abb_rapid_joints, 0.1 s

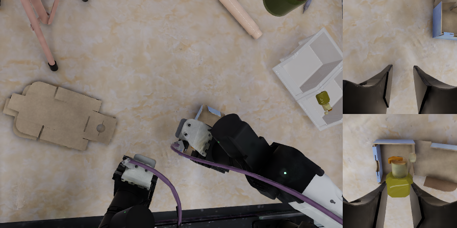R joints 46 101 75 -48 -6 -22, 247 -49 74, 10 28 -95, 93 -38 -1, 34. L joints -49 57 18 1 -12 -29, 201 112 56, 67 -44 -60, -34 -90 28, 34. Camera 302 199 703, 5 -24 -97, -1 -97 24
T_ROB_R: MoveAbsJ [45.5,100.9,74.9,-47.5,-5.8,-21.7], vmax, fine, tool0;
T_ROB_R: g_MoveTo 33.6;
T_ROB_L: MoveAbsJ [-48.6,56.7,17.9,1.3,-12.2,-29.3], vmax, fine, tool0;
T_ROB_L: g_MoveTo 34.4;

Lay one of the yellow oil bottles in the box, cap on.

T_ROB_R: MoveAbsJ [46.7,102.0,73.2,-45.4,-5.3,-20.1], vmax, fine, tool0;
T_ROB_R: g_MoveTo 26.4;
T_ROB_L: MoveAbsJ [-48.3,55.7,18.0,3.4,-11.0,-28.7], vmax, fine, tool0;
T_ROB_L: g_MoveTo 33.5;
